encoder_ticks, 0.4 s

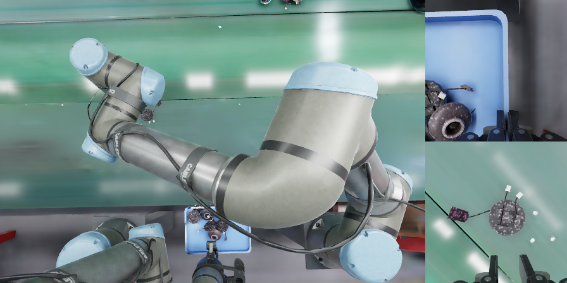R joints -25 -131 -78 -61 89 -165, 433 278 46, -1 0 -100, -76 65 0, 25. L joints -169 -94 -158 -11 99 11, -40 30 -23, 16 -10 -98, -99 0 -17, 6. Camera 143 16 862, 19 1 -98, -2 -100 -2
1762,560,1166,1358,3060,174,25,122,975,246,1922,3176,2177,6

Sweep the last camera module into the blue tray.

1762,535,1171,1336,3071,158,24,101,965,249,1928,3198,2159,0
